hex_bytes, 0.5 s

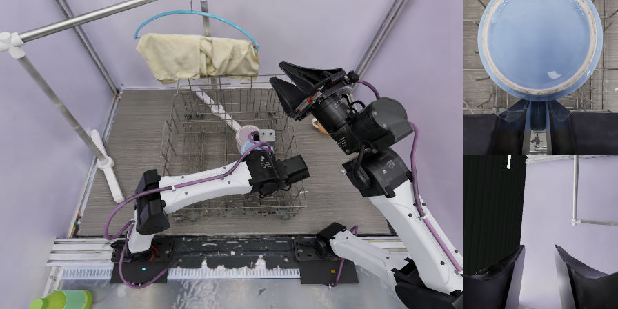R 94 314 356, -58 -26 77, -32 94 8, 37. L 72 676 329, -3 68 74, 100 4 1, 15. Camera 856, -1 87 50, 100 1 0

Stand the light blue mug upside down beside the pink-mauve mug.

8008008008008008009935EE7C59B68397F483EFFF
